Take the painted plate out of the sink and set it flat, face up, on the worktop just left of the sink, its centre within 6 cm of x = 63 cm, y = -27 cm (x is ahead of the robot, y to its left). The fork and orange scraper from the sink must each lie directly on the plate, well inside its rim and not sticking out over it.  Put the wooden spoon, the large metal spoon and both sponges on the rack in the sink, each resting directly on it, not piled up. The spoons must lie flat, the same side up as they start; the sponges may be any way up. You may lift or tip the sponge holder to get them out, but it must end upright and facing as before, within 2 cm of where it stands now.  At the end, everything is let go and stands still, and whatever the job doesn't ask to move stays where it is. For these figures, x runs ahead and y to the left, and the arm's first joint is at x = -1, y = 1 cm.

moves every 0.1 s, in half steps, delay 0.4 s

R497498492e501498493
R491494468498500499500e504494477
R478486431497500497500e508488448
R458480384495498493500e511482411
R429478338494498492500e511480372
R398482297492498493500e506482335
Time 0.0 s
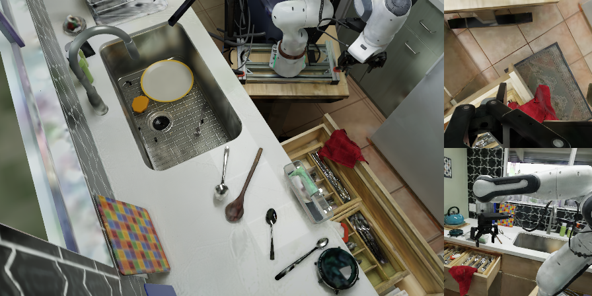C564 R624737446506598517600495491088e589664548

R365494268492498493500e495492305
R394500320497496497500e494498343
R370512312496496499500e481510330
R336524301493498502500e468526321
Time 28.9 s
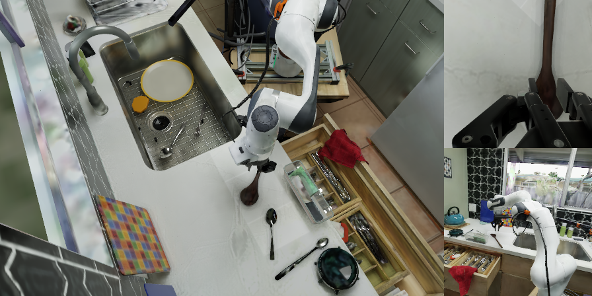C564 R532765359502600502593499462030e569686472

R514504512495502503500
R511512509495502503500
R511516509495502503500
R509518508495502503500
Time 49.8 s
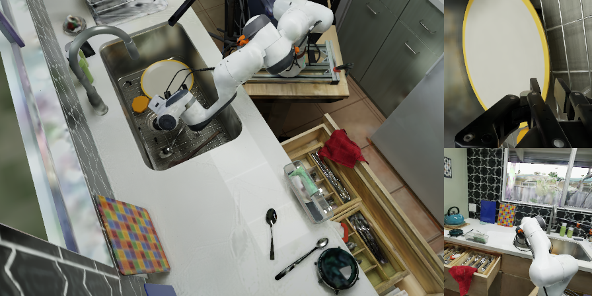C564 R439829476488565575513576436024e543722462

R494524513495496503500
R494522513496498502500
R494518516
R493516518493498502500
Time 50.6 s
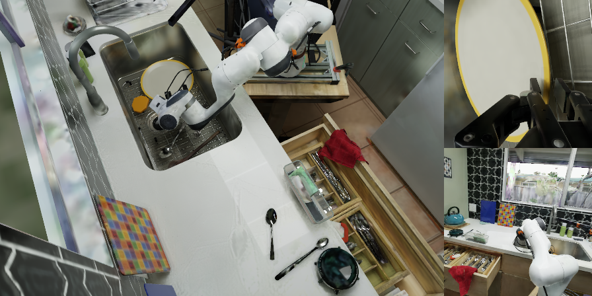C564 R438835480488565575512576436024e541724462

R497508503494496500500
R497508503494496500500
R497508503494496500500
R499508502494496500500
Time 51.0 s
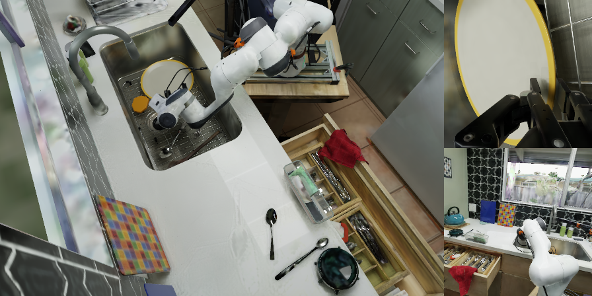C564 R437836482488565575512576436024e541725462

R500508503494496500500
R500508503494496500500
R500506500494496500488
R500502497494496500488
R501502498497498500479
R503498497497498500486
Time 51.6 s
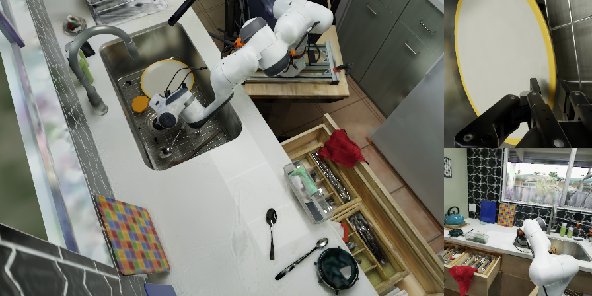C564 R437836482488566574512576436024e541725462

R503498497497498500486
R503498497497498500486
hold
hold
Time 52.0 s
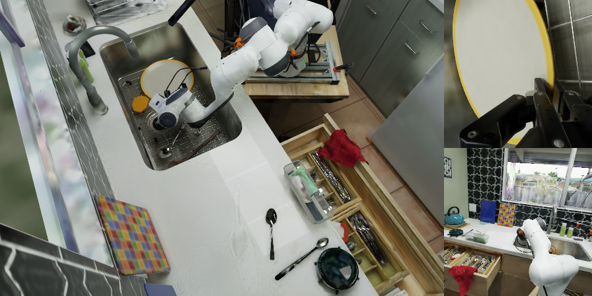C564 R437836482487566574512575435014e541724462

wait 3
R501484498
R500468497500500500490
R500450497504500501490
R500434497510500501490
R503428500517500502490
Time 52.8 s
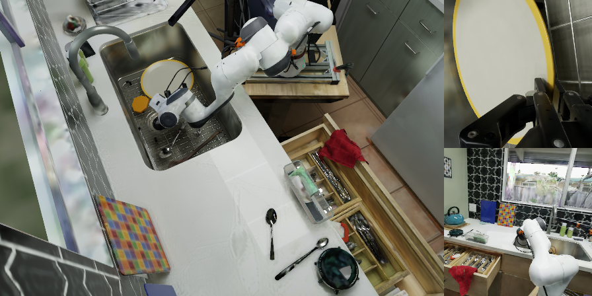C564 R437836482486566574512575435014e541724462

R507426501521500500490
R508428499527502500489
R507430498528502501491
R504428493530504502491
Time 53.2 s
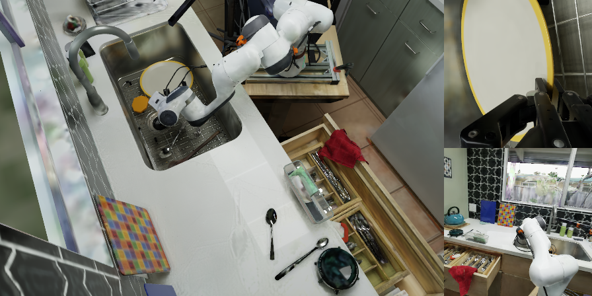C564 R436830481484565574511576436011e543721462

R498428490533504505493
R495430490534504506493
R489432491536502507493
R487444497533502508493
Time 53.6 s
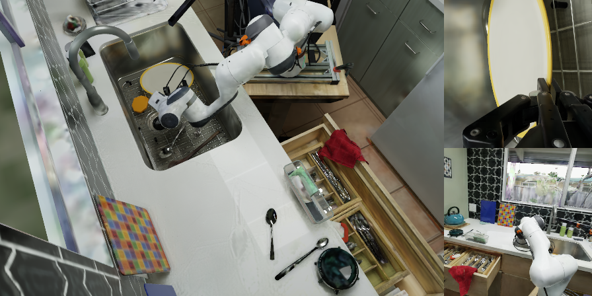C564 R437822480483558580512581443007e546721460

R487458499526502507493
R486466504522502506493
R488470505519504506493
R489468506519504506493
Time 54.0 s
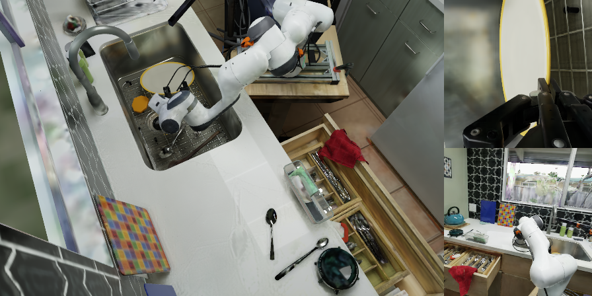C564 R438816478484551584511586450006e547722459

R490470505517504504493
R490474502514502505493
R496482499510502504493
R497490497
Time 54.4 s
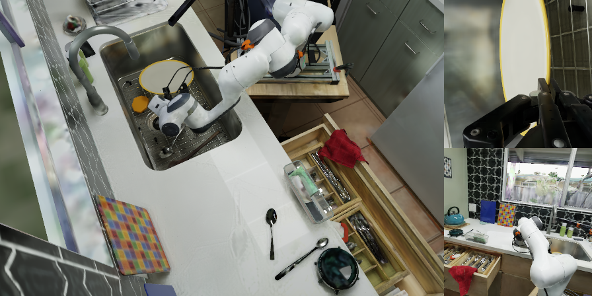C564 R438815478483548586510588453006e547724459

R501494498
hold
hold
hold
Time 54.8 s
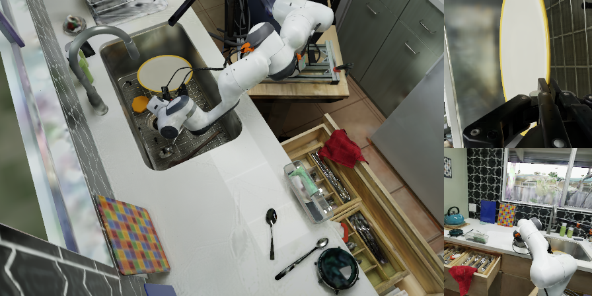C564 R436812479483542589509591459006e546727458

hold
hold
hold
hold
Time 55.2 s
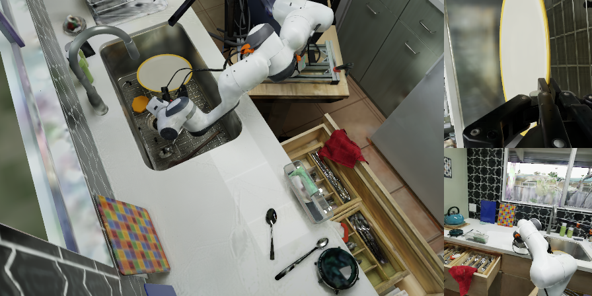C564 R436812479483541589508591459006e546727458

hold
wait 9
R500504497
R500504497
R498504499
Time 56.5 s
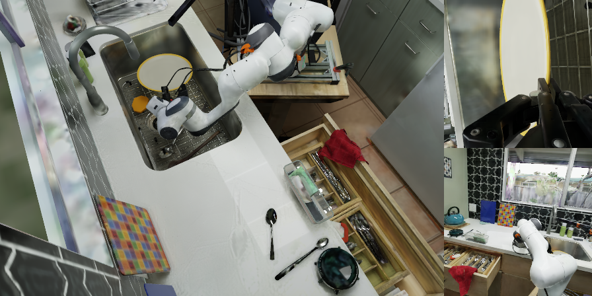C564 R437811479484542589508591459006e546727458

hold
hold
hold
R505476491499496502493
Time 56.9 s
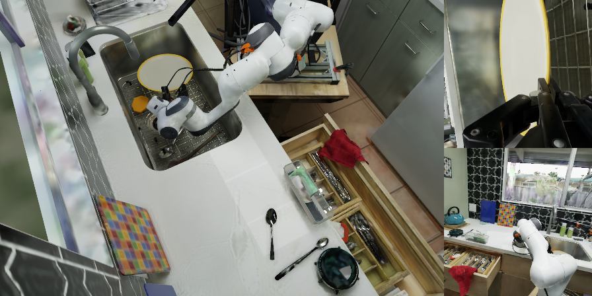C564 R437811479484542589508591459006e547726458

R513450482499492502493
R529430467500484500493
R544416453500478500493
R561414439500472500493
R575416433500466497493
R578426435500466497493
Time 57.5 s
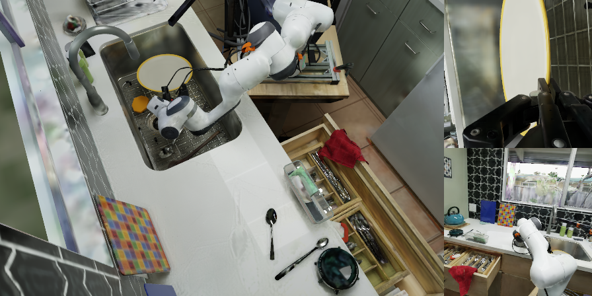C564 R437808476481542589509591459006e550723458

R576436444500468497493
R562446456498472499493
R555450461500474500493
R552450458499472502493
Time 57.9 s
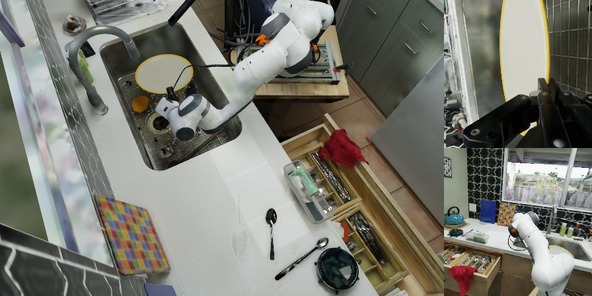C564 R446796465467542585515591461006e562712457

R547450459499474502493
R552450453499474502493
R555448450499474502493
R549450453499474502493
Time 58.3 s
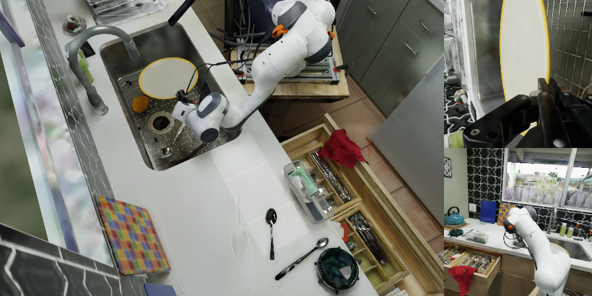C564 R456790456455542579522591464006e574701459

R552450450497472503493
R553450448497472503493
R549452453497474503493
R552454450497472503493
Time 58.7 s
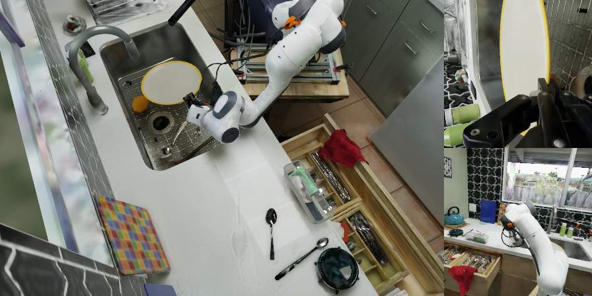C564 R465786447444542572527591468006e583694463

R552454447496470502493
R549456450496472502493
R550456448496470502493
R553456445497470503493
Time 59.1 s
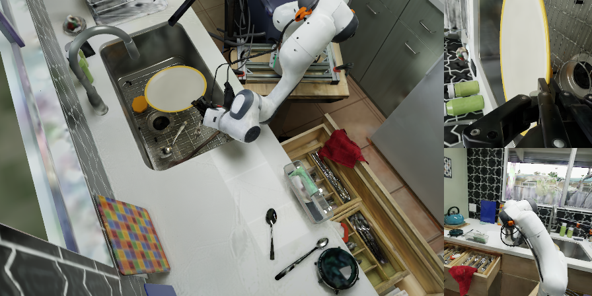C564 R475781439434541562531591473006e590688468

R549456450497470503493
R552458447497470503493
R553458445496468502493
R548460449496468502493
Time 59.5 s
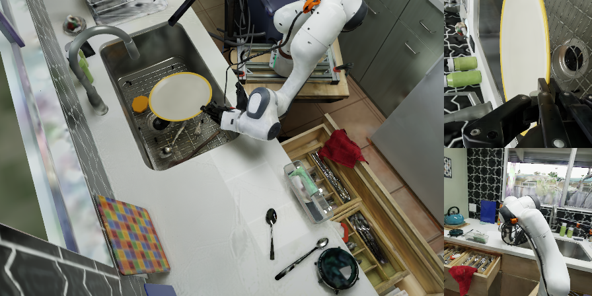C564 R484778430424541550535591479006e594682475

R549460447496468502493
R550460446496466502493
R546460447496468502493
R546460447496468502493
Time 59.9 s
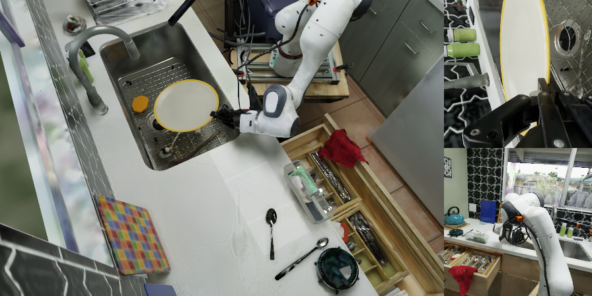C564 R495776421416541536538591486006e597677481

R546462447496468502493
R547462446496468502493
R549462444496468502493
R551462441496466502493
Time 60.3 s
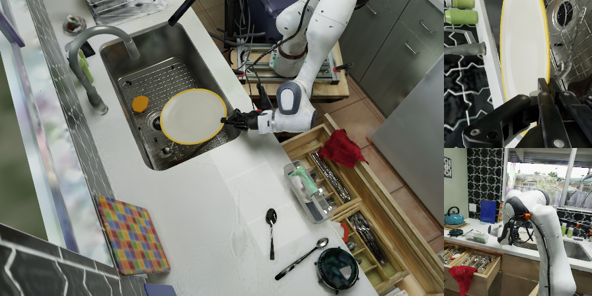C564 R505773412411541519540591493006e597673488

R554462438496466502493
R548464441497468503493
R550464440497468503493
R551462438497468503493
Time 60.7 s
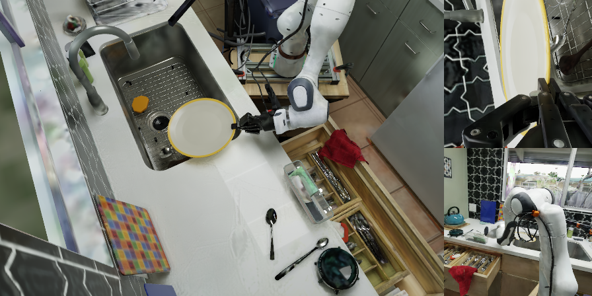C564 R515772404409541501541591501006e595670494

R546464442497470503493
R547464440497472503493
R548464436497470503493
R544466437496472505493
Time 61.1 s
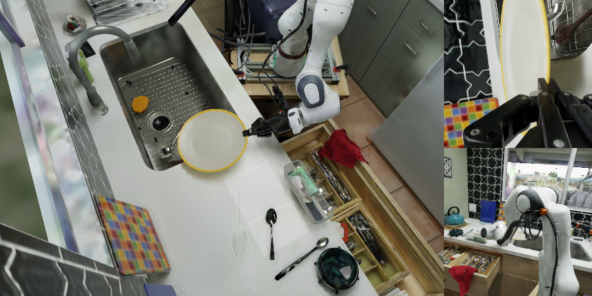C564 R526770395410541483540591509006e593668498

R538468441496476505493
R532472445496478505493
R521482455496484505493
R510490461497488503493
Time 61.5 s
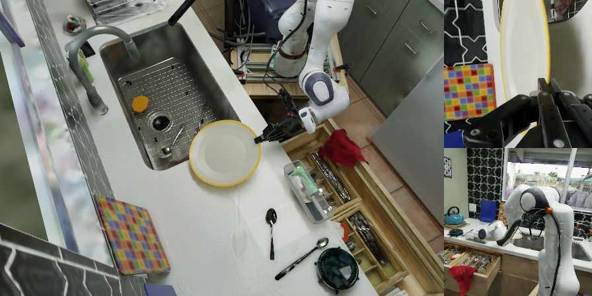C564 R537769387415541467538591516006e592667500

R495508472499496502493
R483522477500500500493
R475518480
R467518480500506503493
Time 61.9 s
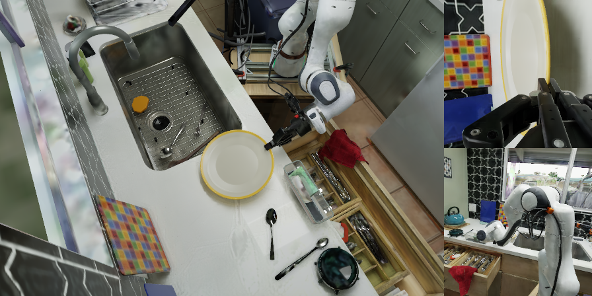C564 R544770381420542456537591520006e593667500

R466516478500506503493
R467514477499506502493
R469514478504506493493
R472514478508506485493
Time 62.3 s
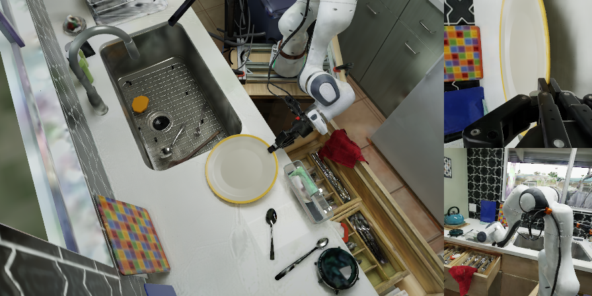C564 R546774381423544455538590522006e594667499

R472514481510506482493
R475516483513506479514
R476520487517506478500
R479518490517506478500
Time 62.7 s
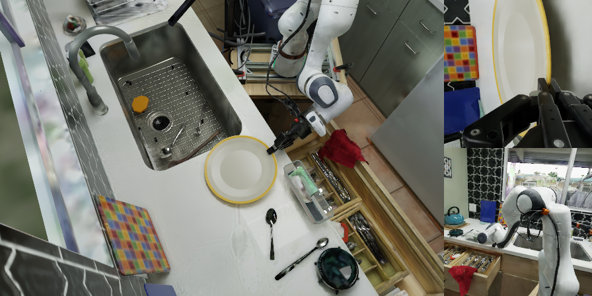C564 R546777381424547455541588523007e595668498

R476506487516506482495
R475496483512506486500
R475494483511504488504
R475490483507504492512
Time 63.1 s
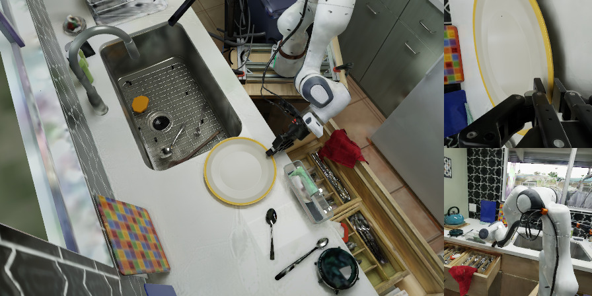C564 R547781381430558458551581528021e594668497

R473488485505504497509
R475488486
R475488486
R475488486
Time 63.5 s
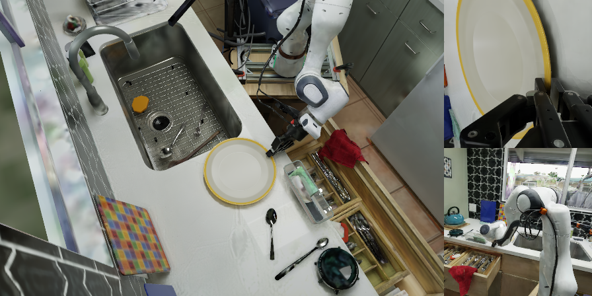C564 R547782381434565461557576531022e593668497

R476490487
R482494490
R491500492
R497502495
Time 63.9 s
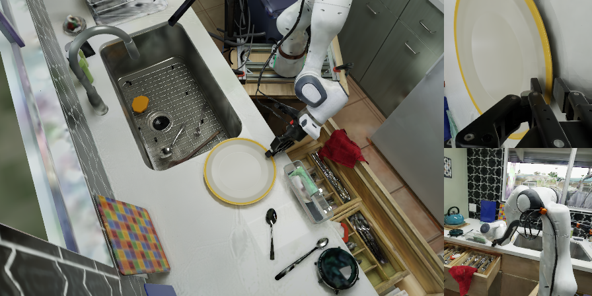C564 R546781380435566462558575532022e592668497

R500504494
R500504497
hold
hold
